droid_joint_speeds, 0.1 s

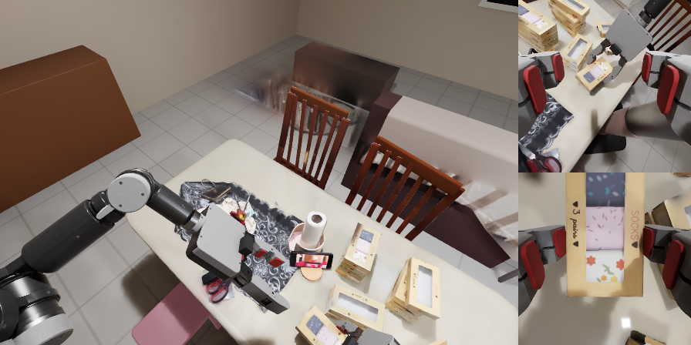R joints -124 71 -146 89 -42 -37 -142, 204 -235 74, 32 25 -91, 69 -72 4, 90. L joints -117 -98 138 -83 -56 79 30, 285 -58 395, -24 -71 -66, -95 5 29, 106. Torso joints 412. Base. Camera 80 -1 1048, 66 0 -75, 1 -100 0

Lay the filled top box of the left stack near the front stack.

[0.00, 0.08, 0.30, -0.63, -0.09, 0.65, 0.19, 0.16, 0.00, 0.00, 0.00, 0.00, 0.00, 0.00, 0.00, 0.00, 0.000, 0.000, 0.000, 0.00]
